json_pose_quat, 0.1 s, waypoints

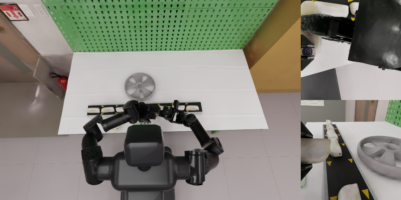R 430 -83 139, 31 81 -50, -9 -50 -86, 39. L 384 -59 167, -7 -50 -86, -98 18 -2, 12. Camera -23 -20 1427, 40 -1 -92, 0 -100 1
{"right": {"position": [0.430, -0.083, 0.139], "rotation": [0.486, -0.858, 0.117, -0.116], "gripper": 0.039}, "left": {"position": [0.384, -0.059, 0.167], "rotation": [0.193, 0.617, -0.742, 0.176], "gripper": 0.012}}

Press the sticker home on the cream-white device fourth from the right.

{"right": {"position": [0.430, -0.081, 0.141], "rotation": [0.487, -0.858, 0.113, -0.118], "gripper": 0.000}, "left": {"position": [0.382, -0.059, 0.167], "rotation": [0.195, 0.616, -0.743, 0.175], "gripper": 0.020}}
